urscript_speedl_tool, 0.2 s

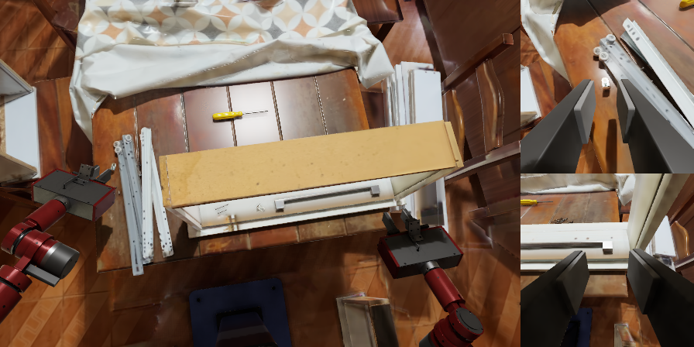R 392 871 129, -15 59 79, 98 0 18, 38. L -333 929 240, 24 72 65, 95 -3 -31, 21. Camera 984, 7 96 26, 100 -7 0

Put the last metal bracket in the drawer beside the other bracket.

speedl(in_tool([0.000, 0.000, 0.000, 0.00, 0.00, 0.00]), a=5) # right
rq_move(135) # right
speedl(in_tool([0.000, 0.007, 0.001, 0.00, 0.00, 0.00]), a=5) # left
rq_move(187) # left
